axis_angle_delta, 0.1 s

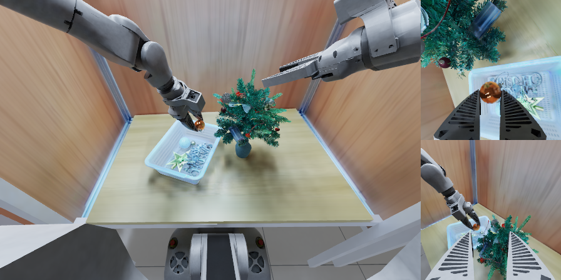R 313 -144 486, 61 56 -56, 71 -70 7, 75. L 433 83 227, 31 -31 -90, -82 39 -42, 43. Base. Head 0 45. Camera -114 27 679, 71 0 -71, 0 -100 -1

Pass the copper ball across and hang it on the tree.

right position: 0.4 0.8 0.6; rotation: 0.81 0.59 0.02 0.9; gripper: 7.5
left position: -0.6 -0.3 2.3; rotation: -0.47 0.57 0.67 8.2; gripper: 3.3
head: 0.0 -0.1
